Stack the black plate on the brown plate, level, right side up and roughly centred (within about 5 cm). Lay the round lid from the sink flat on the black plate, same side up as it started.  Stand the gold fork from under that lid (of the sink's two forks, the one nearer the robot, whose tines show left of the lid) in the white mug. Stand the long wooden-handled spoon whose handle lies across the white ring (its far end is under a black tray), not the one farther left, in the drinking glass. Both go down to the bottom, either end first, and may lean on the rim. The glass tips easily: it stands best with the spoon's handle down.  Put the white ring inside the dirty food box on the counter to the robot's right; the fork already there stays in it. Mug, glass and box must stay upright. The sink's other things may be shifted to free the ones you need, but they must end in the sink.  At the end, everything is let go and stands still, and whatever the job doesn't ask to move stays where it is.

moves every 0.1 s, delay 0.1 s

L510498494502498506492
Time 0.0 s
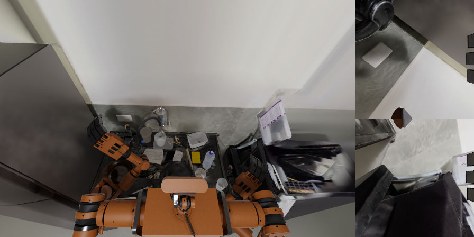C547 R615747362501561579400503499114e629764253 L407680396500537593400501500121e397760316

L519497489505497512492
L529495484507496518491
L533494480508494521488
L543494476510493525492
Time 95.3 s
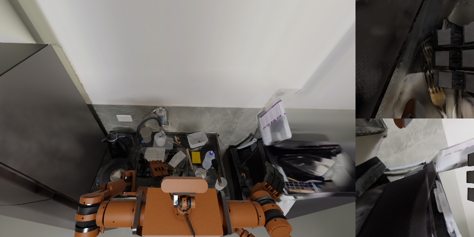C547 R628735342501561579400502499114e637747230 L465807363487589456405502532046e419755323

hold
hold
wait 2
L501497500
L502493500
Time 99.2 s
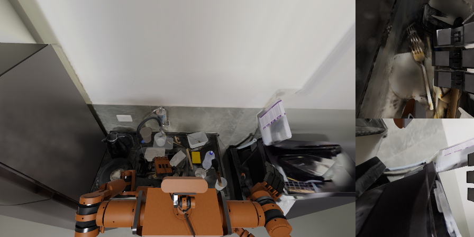C547 R628735342501561579400502499114e637747230 L478799370490593465412509547046e418754325

L521501516502508496500
L521501512501507497500
L522500509501505498500
L522500503
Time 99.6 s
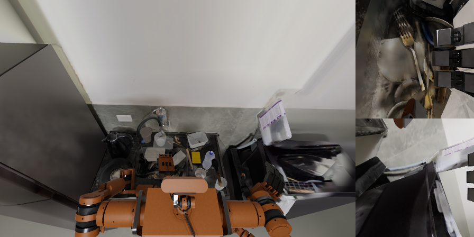C547 R628735342501561579400502499114e637747230 L486800375491594467417511555046e419753326

L522500499
L522500497
L522499498
L521499498
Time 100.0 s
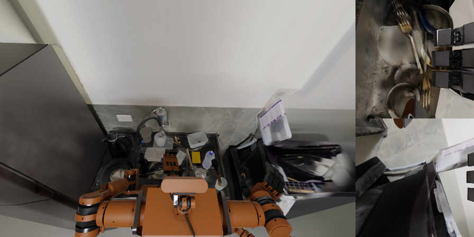C547 R628735342501561579400502499114e637747230 L495800376490594468418510556046e427752324

L523499497e520500488
L517500496e515502488
L512500494
L504499491
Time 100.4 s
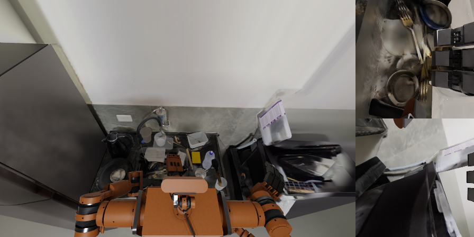C547 R628735342501561579400502499114e637747230 L500800375488594468417508555047e433752321

L497500488
L495500488
L492500490
L495500495e495506493
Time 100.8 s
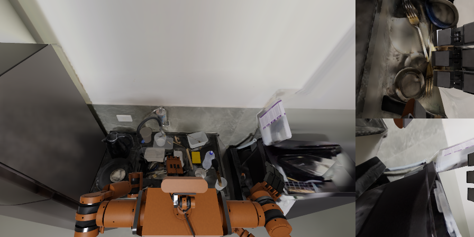C547 R628735342501561579400502499114e637747230 L500799370492594468418512556046e432754319

L498500498e498504494
hold
hold
hold
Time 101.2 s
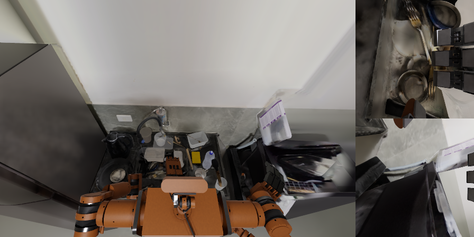C547 R628735342501561579400502499114e637747230 L500799369491594468418511556046e429755318

L498500503501502497500
L496500506503504495500
L495501510503506494505
L497501512503508492505
L501501511503507494500
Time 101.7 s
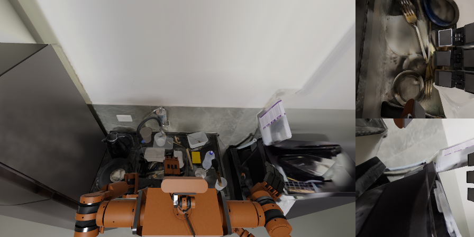C547 R628735342501561579400502499114e637747230 L499800372498596471423517562050e423756320

L506502509502507496500
L511501507501506496500
L513501505500506497500
L515501502499506497500
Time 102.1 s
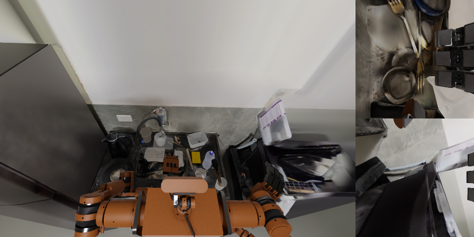C547 R628735342501561579400502499114e637747230 L502800376501597474431520570050e417756323

L515501501500505498500e501501498
L512500501500503498500e502502497
L510500500500503498500
L508500499
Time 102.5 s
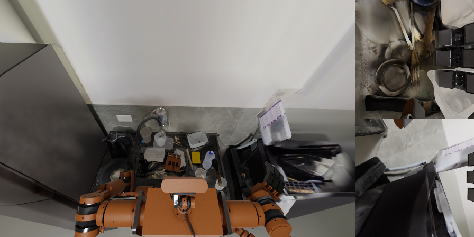C547 R628735342501561579400502499114e637747230 L505800378500597475435519573050e417755323

L505500499
L504500498
L503500498
L504500499
L504500499
L503500498
L504500498
L501500498499499498500
L498500498499498499500
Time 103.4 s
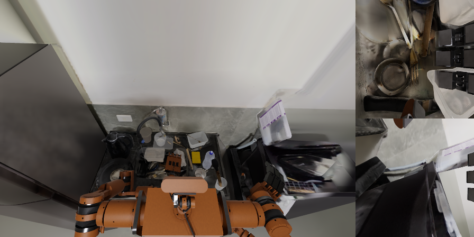C547 R628735342501561579400502499114e637747230 L506800377500597475435519574050e417755323

L495500498499497499500
L491499498499496500500
L488499497499495501500
L488500497499495502500
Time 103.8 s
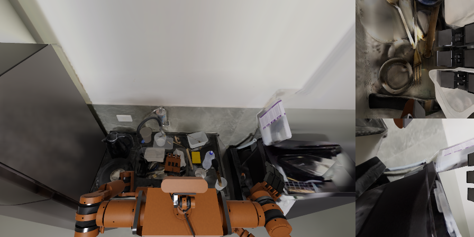C547 R628735342501561579400502499114e637747230 L504800375503596473432522570050e417756322

L488500495499494504500
L488499492498493506500
L492500490497493507500
L494501489496492508500
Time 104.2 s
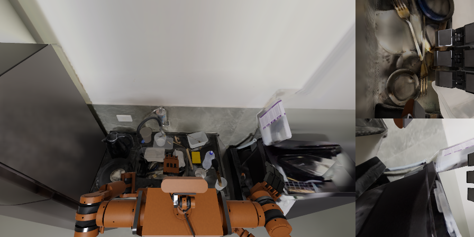C547 R628735342501561579400502499114e637747230 L498800373497595470424517563050e421756320

L496501490496494507500
L498501491496495506500
L500501495498497503500e510501492
L501500498e503502494
